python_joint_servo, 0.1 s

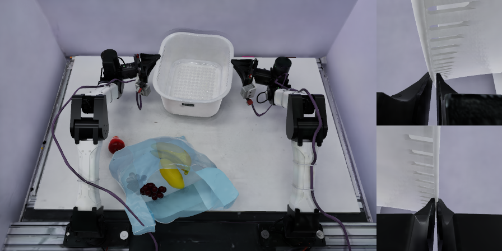R joints 0 144 97 45 -74 -92, 601 -154 150, 28 96 0, -1 0 100, 4. L joints -1 151 111 37 75 91, 626 138 150, 24 -97 -1, -2 0 -100, 4. Camera -168 12 974, 51 1 -86, 0 -100 -1
right.servo_j([0.001, 2.513, 1.695, 0.780, -1.289, -1.612])
right.gripper.move(0.004)
left.servo_j([-0.024, 2.628, 1.941, 0.645, 1.311, 1.588])
left.gripper.move(0.004)

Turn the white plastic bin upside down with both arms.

right.servo_j([0.023, 2.484, 1.701, 0.731, -1.274, -1.602])
right.gripper.move(0.000)
left.servo_j([-0.038, 2.595, 1.945, 0.609, 1.311, 1.585])
left.gripper.move(0.000)
